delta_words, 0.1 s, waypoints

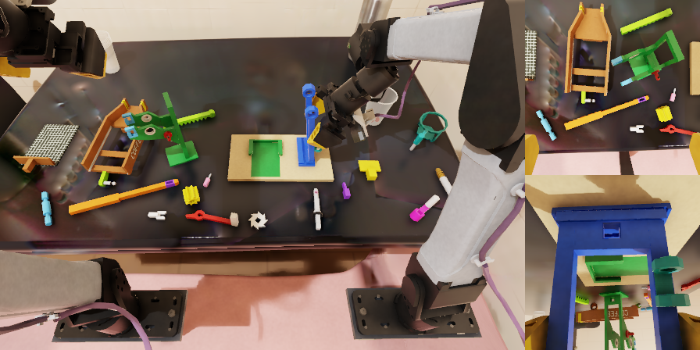R 110 451 442, -61 80 0, -2 -2 -100, 76. L -285 241 347, 0 90 44, 100 0 -1, 93. Camera 547, 0 82 57, 100 0 0

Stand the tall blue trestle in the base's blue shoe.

R left 13 up 2 near 1 tipaway 1 tipleft 1 close 41 L right 0
